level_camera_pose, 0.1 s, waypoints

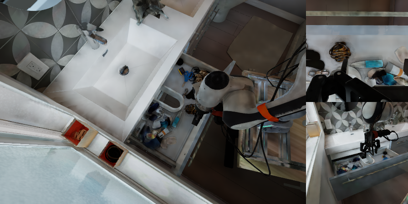R 232 777 177, 12 99 -9, -50 -2 -87, 88. Camera 751, -1 95 30, 100 1 0
R558694294512599491450498413088

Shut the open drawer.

R561693287508600495449500414087
